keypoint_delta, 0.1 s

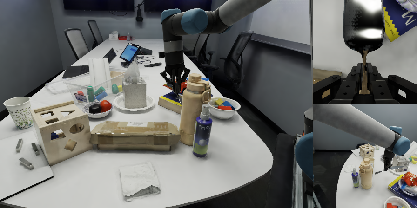R 93 281 750, 13 98 -12, 97 -10 24, 7. Camera 437, 1 43 90, 100 -2 0

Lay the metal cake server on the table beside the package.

R442553486531495487511497500
